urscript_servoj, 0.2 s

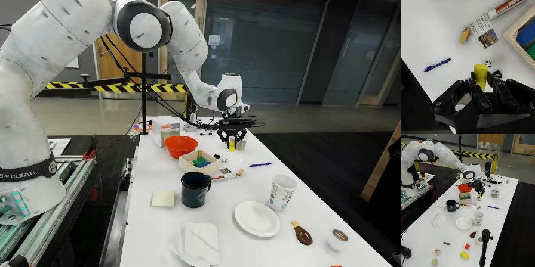R joints 9 47 17 -91 -24 147 -37, 683 297 103, 20 6 -98, -95 25 -18, 28. Camera 355 -509 531, 18 90 -40, 98 -16 9
servoj([0.1590, 0.8215, 0.2911, -1.5819, -0.4121, 2.5683, -0.6484])
rq_move(170)

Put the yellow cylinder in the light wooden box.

servoj([0.2338, 0.6370, 0.1983, -1.8507, -0.4132, 2.6377, -0.3223])
rq_move(255)
